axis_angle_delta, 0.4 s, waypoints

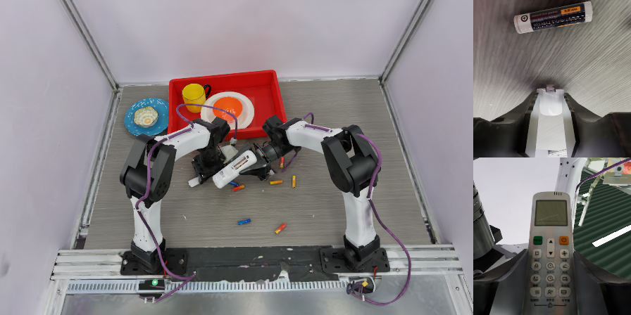R 241 37 176, -50 86 -10, -86 -50 0, 47. L 287 173 17, -4 6 -100, -87 -50 0, 26. Camera -176 18 947, 50 3 -86, -1 -100 -4

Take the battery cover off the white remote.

right position: 0.4 -0.5 0.5; rotation: 0.68 0.04 0.73 0.2; gripper: 3.6
left position: 0.3 -0.1 -0.2; rotation: -0.44 -0.27 0.85 0.5; gripper: 1.6
